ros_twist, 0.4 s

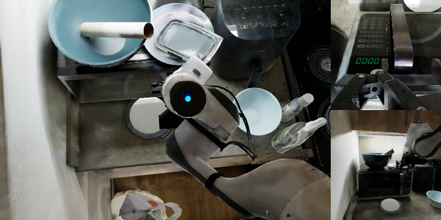R 652 107 285, 44 -12 -89, 25 97 0, 62. Camera 342 252 1126, 27 -10 -96, -34 -94 0

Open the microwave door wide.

twist: {linear: {x: 0.046, y: -0.011, z: -0.099}, angular: {x: 0.00, y: 0.00, z: 0.00}}
gripper: {position: 0.062}
